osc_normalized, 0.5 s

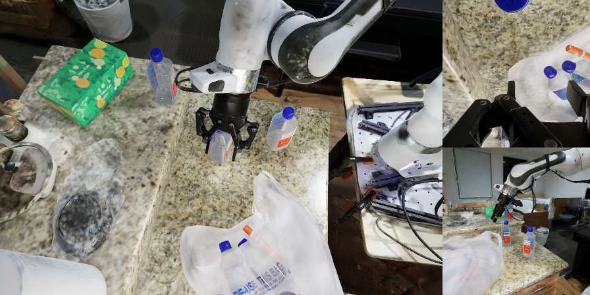R 593 167 207, 12 48 -87, -97 26 1, 61. Camera 582 451 808, 2 -44 -90, -100 -7 1

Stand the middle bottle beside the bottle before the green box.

[-0.018, -0.305, 0.097, -0.028, 0.024, -0.427, -0.35]
